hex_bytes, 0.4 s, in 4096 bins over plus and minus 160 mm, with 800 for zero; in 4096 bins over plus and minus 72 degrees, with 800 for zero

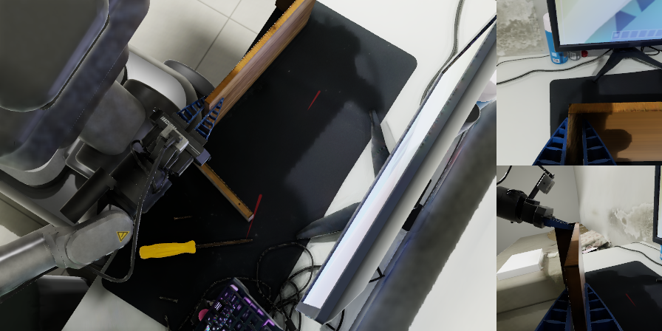R -58 1035 314, 65 2 76, 75 15 -65, 12. L 113 1013 539, 67 46 -59, -65 -3 -76, 13. Camera 1209, 0 98 19, 100 0 0

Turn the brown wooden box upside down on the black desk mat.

7FB9297FB8007958DAFFF89D7FA92B800800800EC6
